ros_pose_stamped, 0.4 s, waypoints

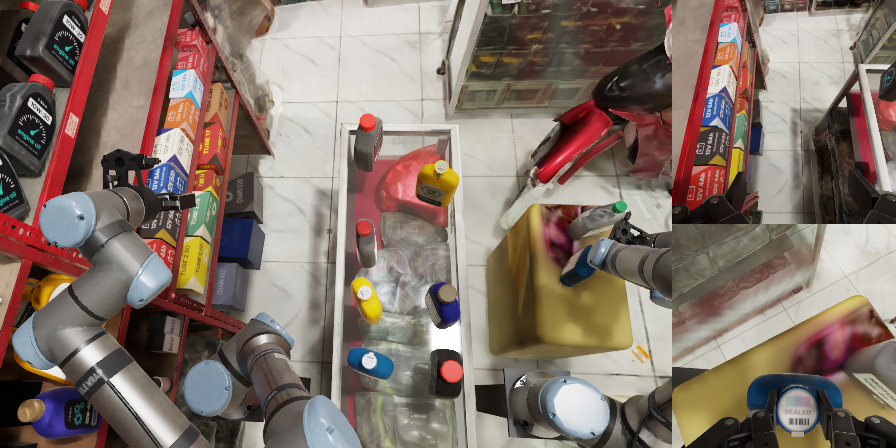R 410 -619 -66, 17 30 -94, 87 -49 0, 38. L 370 444 435, 49 0 -87, 2 -100 1, 88. Camera 20 2 1246, 34 11 -93, 5 -99 -10
right_pose: {position: {x: 0.4099, y: -0.6194, z: -0.0659}, orientation: {x: -0.850, y: -0.496, z: -0.152, w: 0.089}}
right_gripper: {position: 0.0385}
left_pose: {position: {x: 0.3704, y: 0.4441, z: 0.4348}, orientation: {x: 0.967, y: 0.010, z: 0.254, w: 0.004}}
left_gripper: {position: 0.0876}

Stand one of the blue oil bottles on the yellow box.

right_pose: {position: {x: 0.4079, y: -0.6195, z: -0.0639}, orientation: {x: -0.851, y: -0.496, z: -0.147, w: 0.089}}
right_gripper: {position: 0.0002}
